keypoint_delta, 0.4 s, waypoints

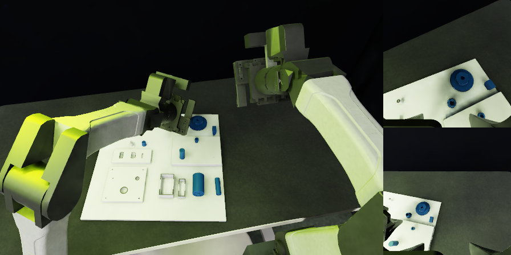R 157 472 495, -15 66 73, 98 1 20, 73. L -48 623 544, 30 66 69, 92 0 -40, 74. Camera 703, 0 76 65, 100 0 0

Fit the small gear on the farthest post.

R500500500 L506524508503504494505504498
